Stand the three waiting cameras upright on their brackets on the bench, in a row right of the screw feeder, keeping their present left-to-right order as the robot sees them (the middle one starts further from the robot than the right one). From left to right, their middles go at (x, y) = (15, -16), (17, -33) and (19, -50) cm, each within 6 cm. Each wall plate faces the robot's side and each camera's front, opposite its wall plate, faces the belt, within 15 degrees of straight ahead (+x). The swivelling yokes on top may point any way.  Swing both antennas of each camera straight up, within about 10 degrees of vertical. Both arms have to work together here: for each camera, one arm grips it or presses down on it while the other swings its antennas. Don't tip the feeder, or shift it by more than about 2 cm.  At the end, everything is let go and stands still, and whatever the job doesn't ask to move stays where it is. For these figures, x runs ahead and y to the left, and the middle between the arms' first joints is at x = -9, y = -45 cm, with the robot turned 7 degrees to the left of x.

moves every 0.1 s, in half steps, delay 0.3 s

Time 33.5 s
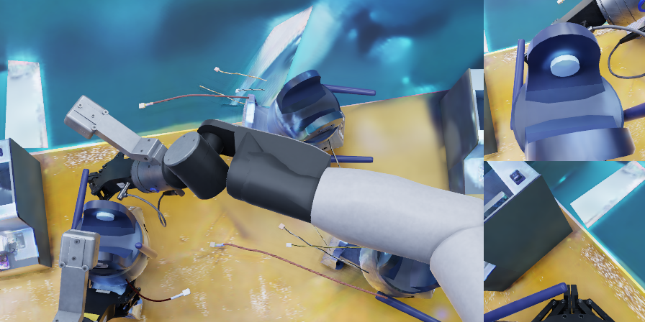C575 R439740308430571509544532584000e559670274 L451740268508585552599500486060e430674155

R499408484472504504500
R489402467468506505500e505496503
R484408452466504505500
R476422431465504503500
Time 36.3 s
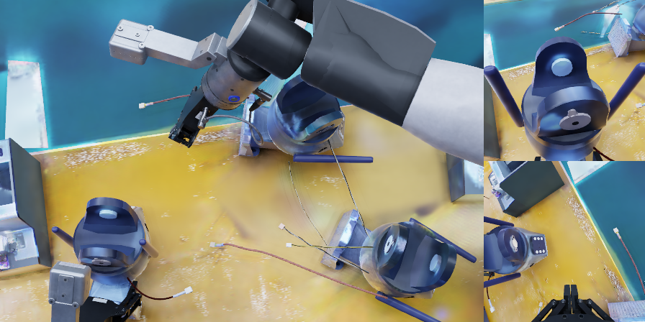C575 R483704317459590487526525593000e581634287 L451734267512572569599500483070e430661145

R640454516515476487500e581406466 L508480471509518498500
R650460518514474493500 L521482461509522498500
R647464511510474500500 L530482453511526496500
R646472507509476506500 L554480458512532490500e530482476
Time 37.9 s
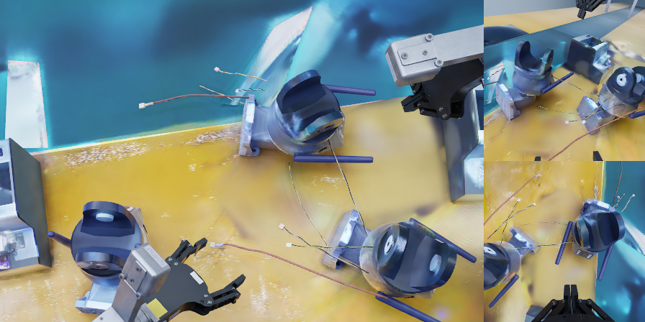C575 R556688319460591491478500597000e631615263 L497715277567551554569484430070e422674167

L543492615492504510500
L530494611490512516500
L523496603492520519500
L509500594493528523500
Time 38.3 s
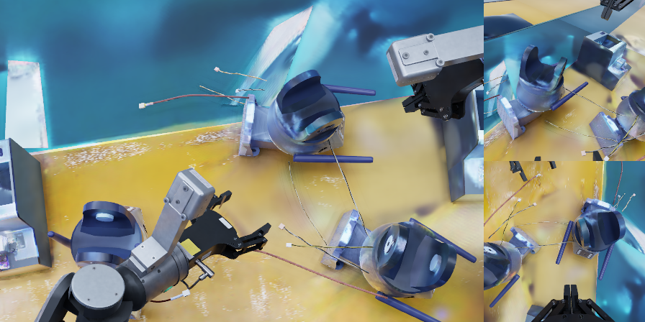C575 R556688319460591492478499597000e631613263 L505716296563560550571483432070e427687192

L500504584491534525500
L487506579494538527500
L484506576496544530500
L478508565498544530500e511394619
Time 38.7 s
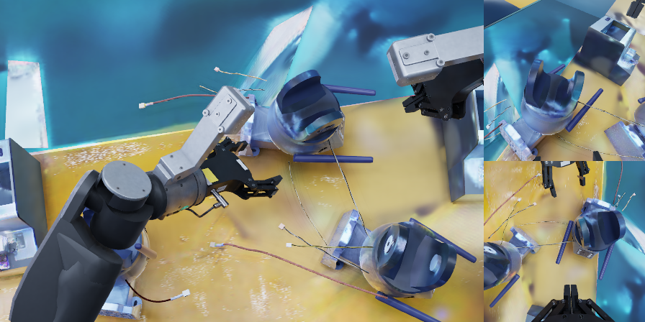C575 R556688319460591492478499597000e631613263 L509718313562572531558485420070e428683222

L477504559500542529500
L478506544501534523500
L485504532501526516500
L492504517500514508500
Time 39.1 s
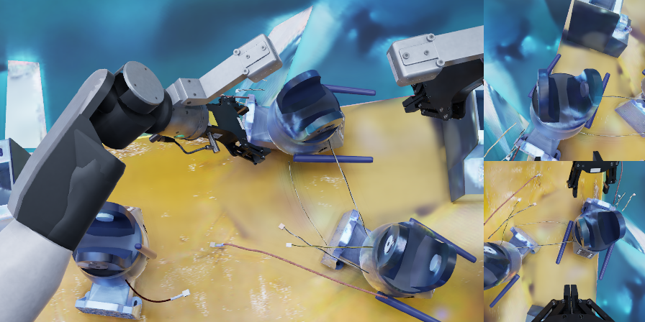C575 R556688319460591492478499597000e631613263 L505719324554584511532492405070e429666245

L498502508
hold
hold
hold
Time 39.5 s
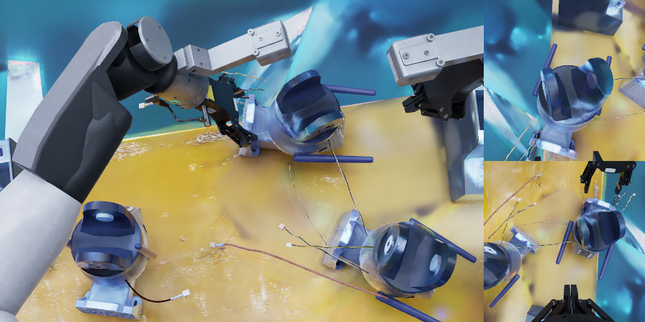C575 R556688319460591492478499597000e631613263 L504719329549587505521494402070e433659253

hold
Le492472507
Le487444514
L489500504e486428516
L489500504e492424517
L488500508e498416518
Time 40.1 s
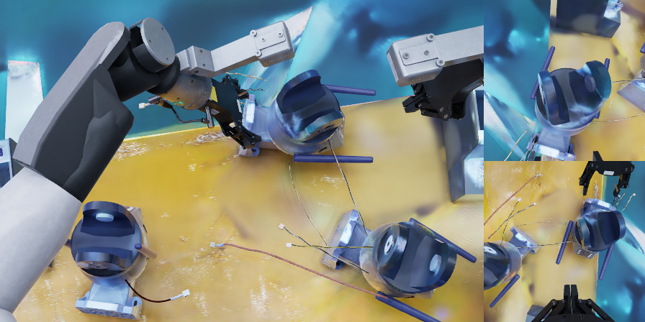C575 R556688319460591492478499597000e631613263 L505720328550587505520493402070e433654254

L485496515505496505500e504408517
L485498513503496505500e512406519
L488498510e521402519
L486500509502494500500e531396519
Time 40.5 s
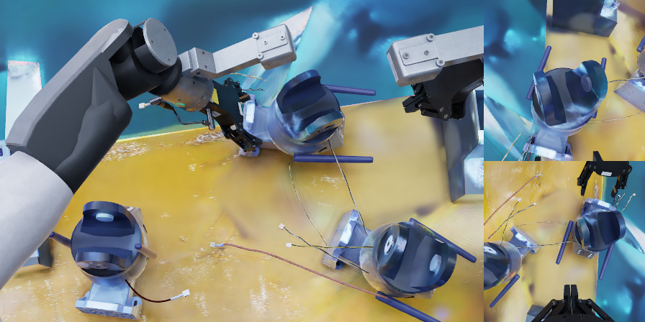C575 R556688319460591492478499597000e631613263 L505720327549587504519493402070e432643257

L483498511502494500500e541390521
L481498510502494502500
L476498515502492502500
L483496515502490500500e519446506
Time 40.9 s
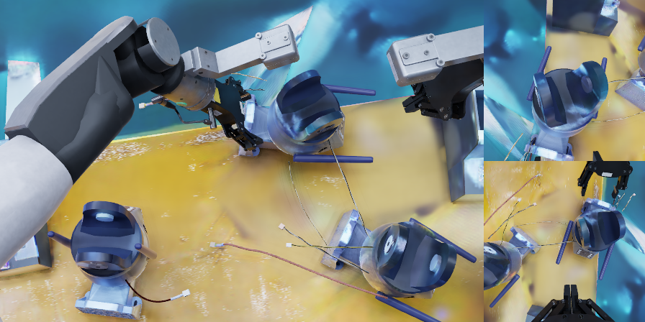C575 R556688319460591492478499597000e631613263 L507720327549587503518493402070e434634259

L485496511500492498500e519448506
L479496514502494502500
L478496516502490500500
L482494517502490498500
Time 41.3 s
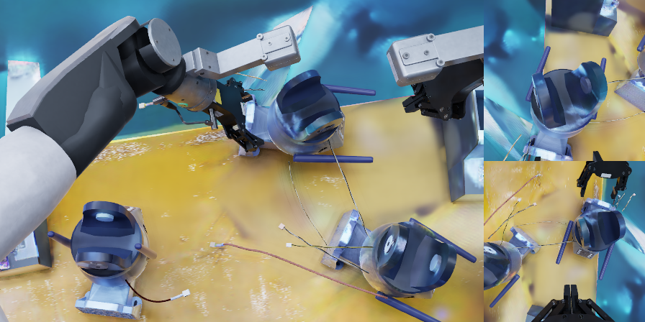C575 R556688319460591492478499597000e631613263 L507720326549587502517493402070e437628260

L486494509500494498500
L491498504
L495500503
hold
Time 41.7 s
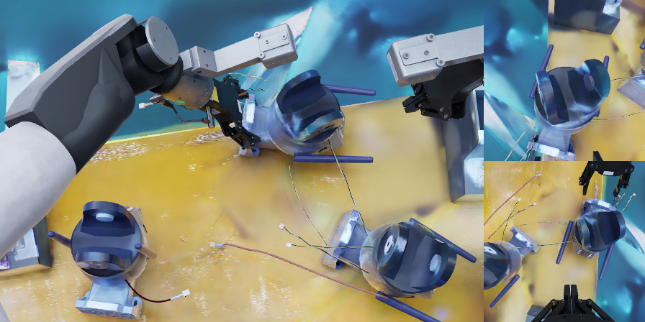C575 R556688319460591492478499597000e631613263 L504720328548587505520494402070e438625261

hold
hold
hold
L509512504502508502500
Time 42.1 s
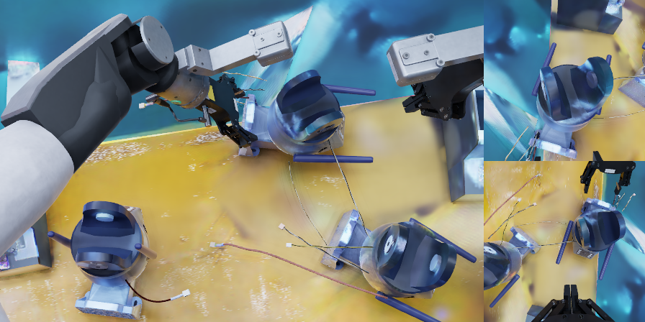C575 R556688319460591492478499597000e631613263 L504720328548587505521494402070e438624261

L516524510503518507500
L530550513506534511500
L537566518508542512500
L536572512504534511500
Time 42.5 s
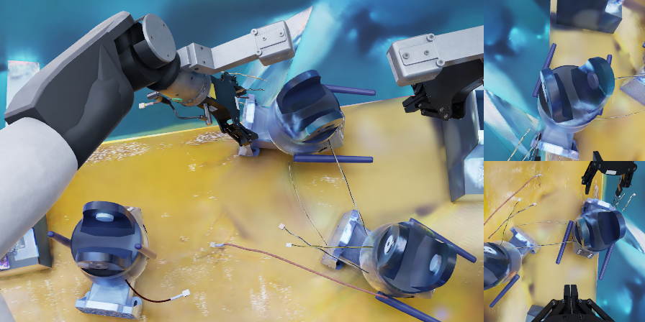C575 R556688319460591492478499597000e631613263 L505722330547588503515496401070e443627263

L529572506502524511500
L518560500501512506500e536562506
L515550497e516556499
L513532497
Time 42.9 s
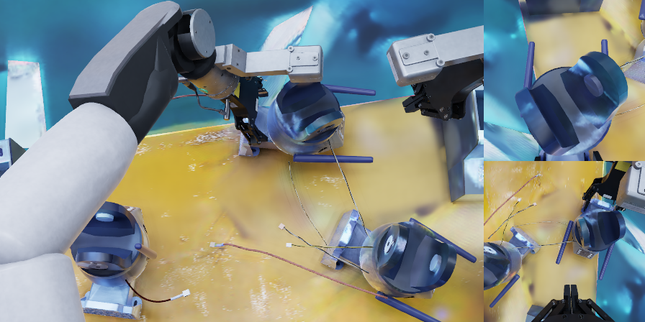C575 R556688319460591492478499597000e631613263 L512734333540592496490500400070e455635268

L509522496498500498500
L505512497500502498477
L502506498500500498477
L500502500500500500485
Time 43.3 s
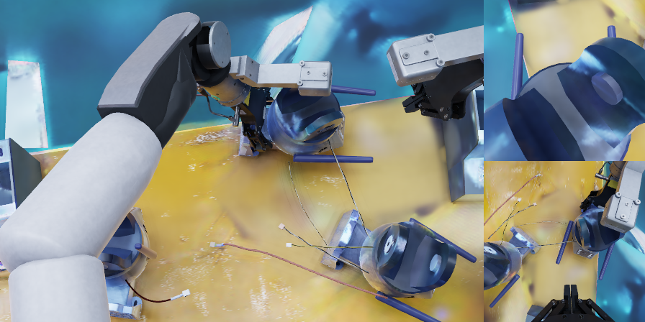C575 R556688319460591492478499597000e631613263 L514741332539592496489500401070e459643268

L500502498498500500488
L500502498498500500488
L500502498500500500488
hold
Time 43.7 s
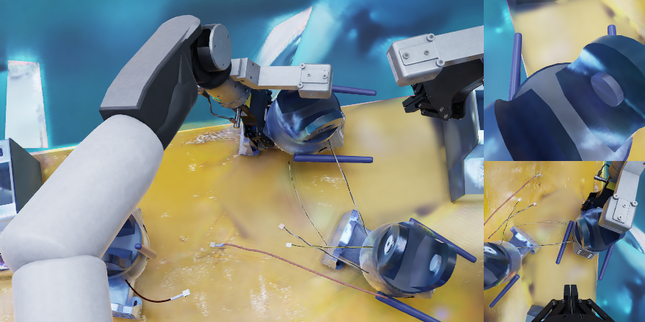C575 R556688319460591492478499597000e631613263 L514742332539592495488500401060e460644268

hold
hold
hold
R497502497500502502500 L498490500500498500490
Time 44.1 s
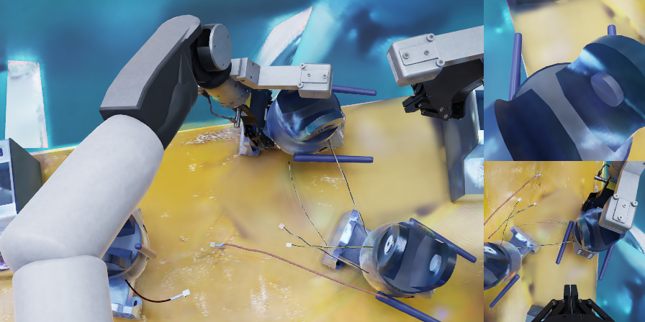C575 R556688319460591492478499597000e631613263 L514742332540592496488500401060e460644268

R495506495499504504500 L496480501500496500490
R496510491497506505500 L489474504500484500490
R496512489497506505500 L484470509502470498490
R493516486496510507500 L474476497500458498490
R491520484496512511500 L469484483500452498490
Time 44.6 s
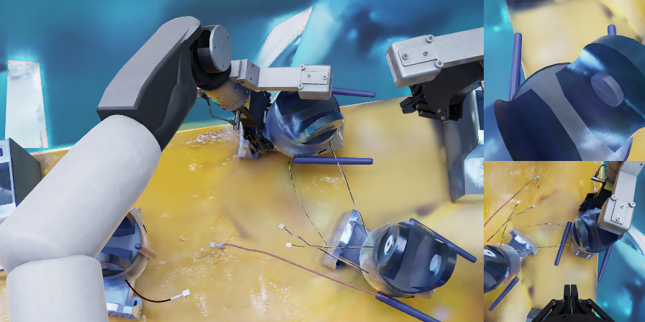C575 R555689319458590492480499598000e632614262 L513741332539592497493499400060e456642267

R488524481495512513500 L469488465500452498490
R486528481495514515500 L472488449500454498490
R483532476494516517500 L476486440500458498490
R483534476492518517500 L478486438501462496490
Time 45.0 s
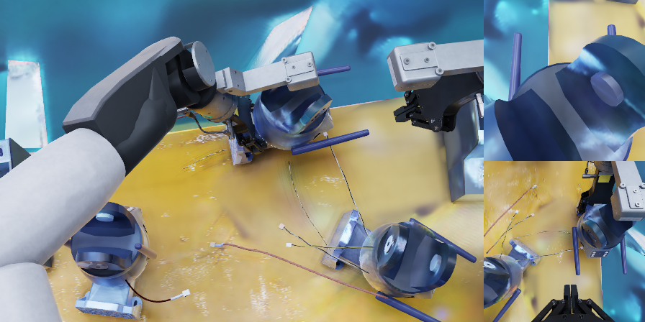C575 R553692316451587494487500599000e635617260 L507739329537592510527500404060e442638263

R479536475492520517500 L483488437501464496490
R478538477494520517500 L482490439500466498490
R476540477492518517500 L484490439500466498490
R474540478493518515500 L484492439500466498490e454532449
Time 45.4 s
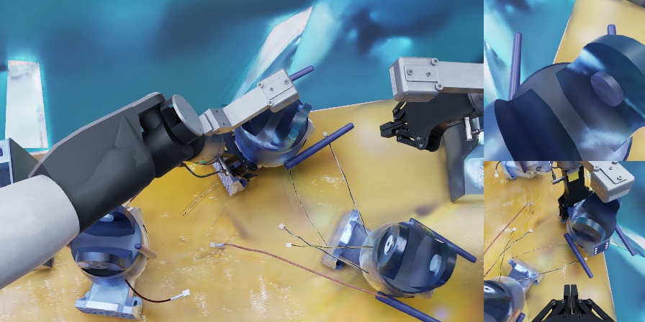C575 R548698313440580498500502600000e639622256 L501738316532592521555500416060e428639254

R469542483493520513500 L485492437500466498490e459532450
R466542485491520512500 L487494436501464496490
R464546486492516510500 L486492434503462497490
R460548487492512509500e488528520 L485494427502458498490
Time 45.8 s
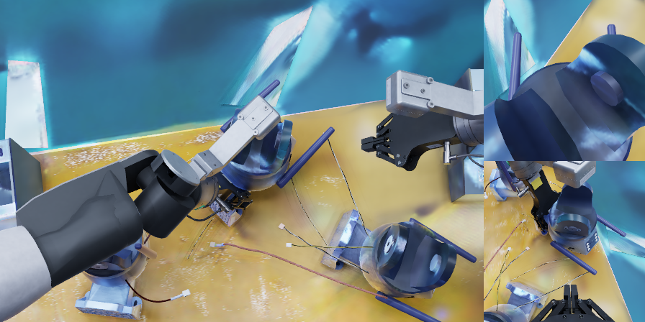C575 R542705311431573505514506599000e640627255 L496738303525592529574500433060e419644244

R455550488493510505500e482528529 L488496422500454498490
R453550490493510505500 L491496418500452498490
R453548492493506503500 L495498429500458498490
R454548494495504503500 L501500439498464498490
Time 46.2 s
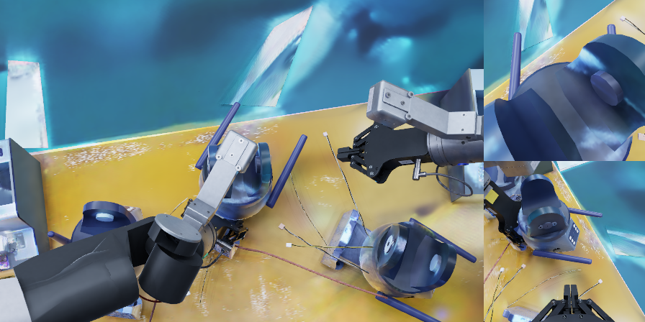C575 R534714310428568510524511596000e638631259 L492738289515592536591501459060e414650237

R456544497496502501500 L503502458500472498490
R459544493494502501500 L509502469500480498490e512506513
R462536496 L504504482500488498490e511496517
R468534495 L502506490502494500490
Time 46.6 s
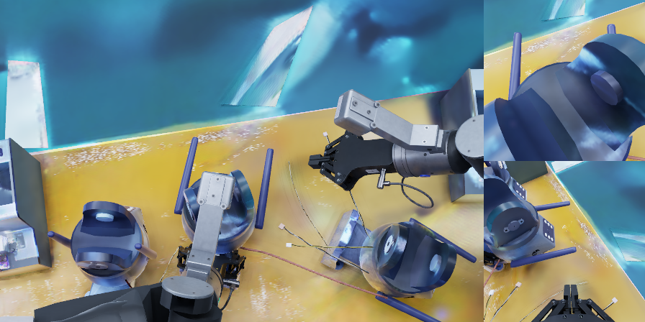C575 R525723309427567511528515595000e632635266 L491739277505592539599500486060e414655234

R476526497 L500508500
R480520498498500500500 L502510500
R484514499 L499506504
R486512499 L501504504e505486515
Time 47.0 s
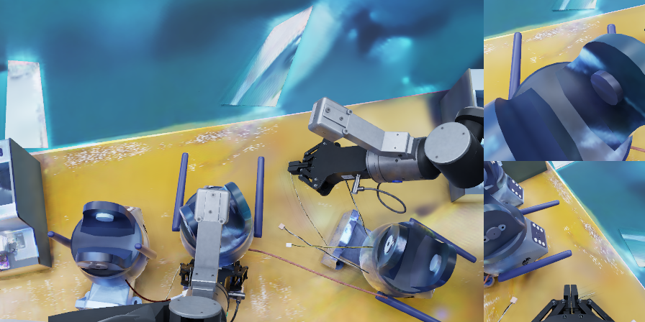C575 R519729309427567510529517594000e627639271 L492740273503592539600500492060e415656236

R492508500e496514501 L501500506e505484515
R496504499e500512498 L500498508
L499498506
L499496504
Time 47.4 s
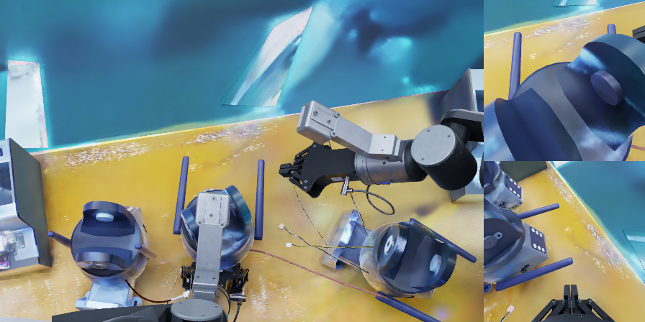C575 R516731309427567510529517594000e625640272 L492742273503592539600500492060e416655237

L499496504
L499498504
L499498504
hold
hold
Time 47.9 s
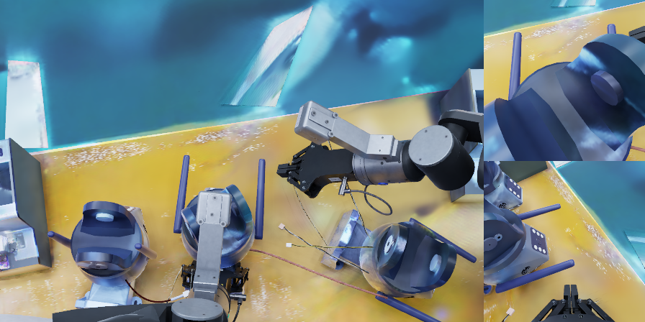C575 R516732309427567510529517594000e624642273 L492742273503592540600500492060e416655238

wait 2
R485514503498500498500
R472526504501498496500
R456534507503496495500
R447538509503494495500
R466506505
R492474500500500500500
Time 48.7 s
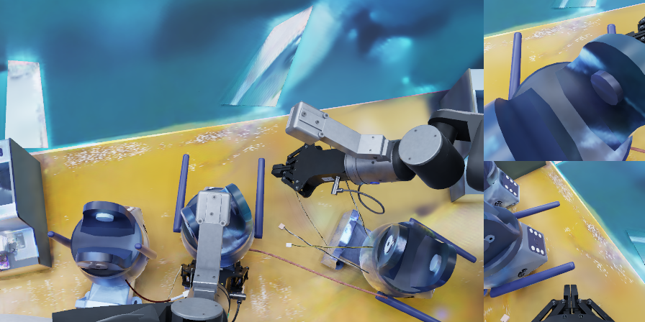C575 R512736310428569510528516595000e621643275 L491742274503592540600500492060e416655238

R501424494500508502500
R501390486498514502500
R490376451499516504500e557476461
R484380421499516504500e556490457
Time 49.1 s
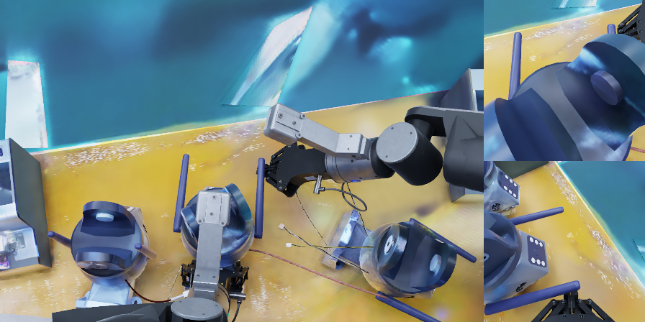C575 R509733310430571510529516594000e619643276 L491742274503592540600500492060e416655238

R483418408497512505500
R484450421499508506500
R490478441497506503500
R492488453
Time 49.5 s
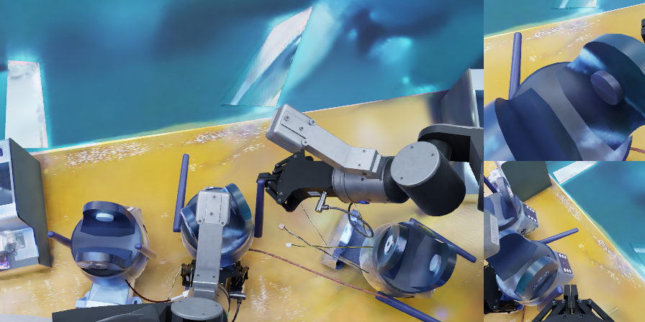C575 R507711297430570517540518590000e627639270 L491742274503592540600500492060e416655238

R507488497
R518484532496500501500
R504506579491500504500
R483530601484498507500
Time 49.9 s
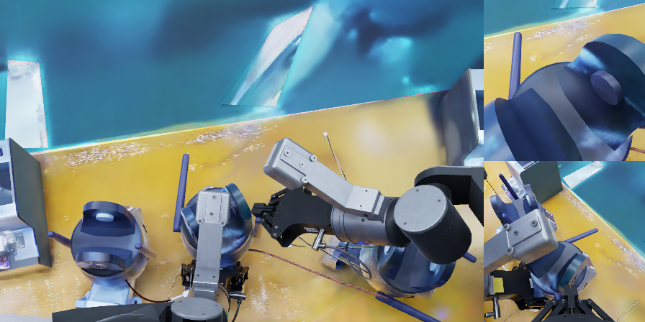C575 R506708288429569517541520589000e629639269 L491742274503592540600500492060e416655238

R456568593487492505500e430542550
R434590578489486504500e408560556
R416610548493480505500
R410614540499480506500
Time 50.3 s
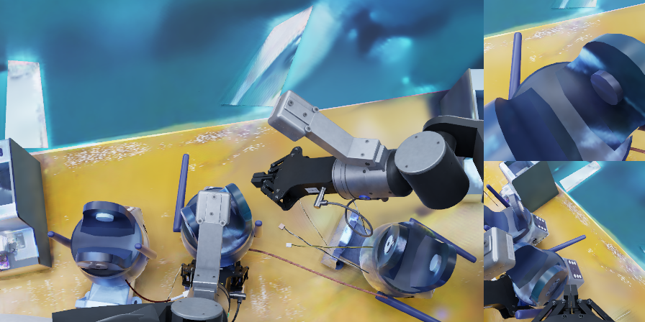C575 R503713305426567509537528589000e622642273 L491742274503592540600500492060e416655238

R408612517499484504500
R410604507500490502500
R431568496
R453538492e452536496
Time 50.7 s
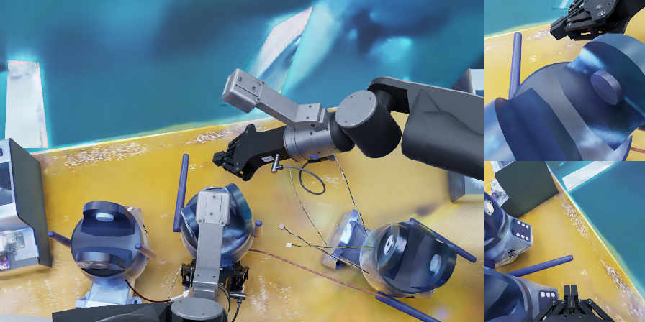C575 R487734314423564498524532592000e603653281 L491742274503592540600500492060e416655238

R480490498496500501500e486512497
R494460499487500501500
R500430502475498501500
R498416498467496501500
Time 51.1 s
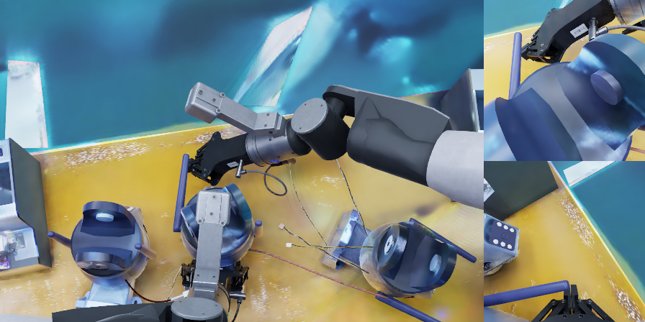C575 R477742313423564494521534592000e590660282 L491742274503592540600500492060e416655238

R490408488461496500500
R485410474458494495500
R478414460459494491500
R476420452461494490500e466484507
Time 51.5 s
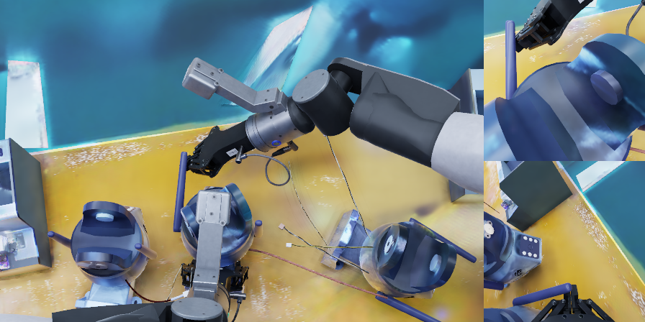C575 R478728310424561477520555581000e589655284 L491742274503592540600500492060e416655238

R473434433462492488500e464490505
R470440422460492485500
R480466432469492483500
R486480450478494487500
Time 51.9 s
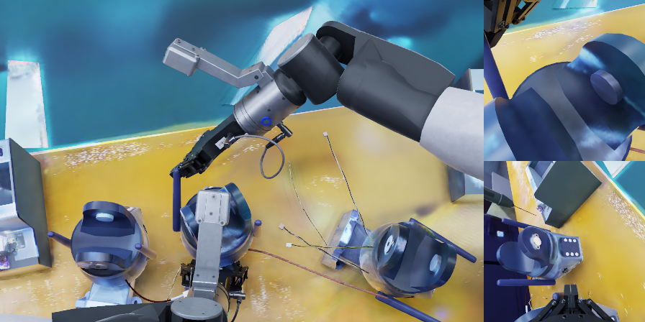C575 R474713299431557455522576562000e583651286 L491742274503592540600500492060e416655238

R493490466486496491500
R493492474490496492500e478472506
R495496487495498495500e483472504
hold
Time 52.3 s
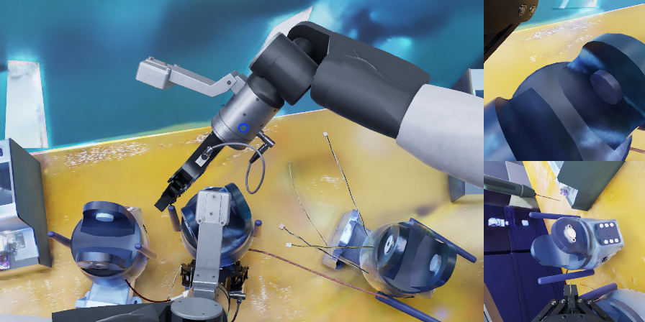C575 R472708288439554442528583548000e578649286 L491742274503592540600500492060e416655238

hold
hold
hold
hold
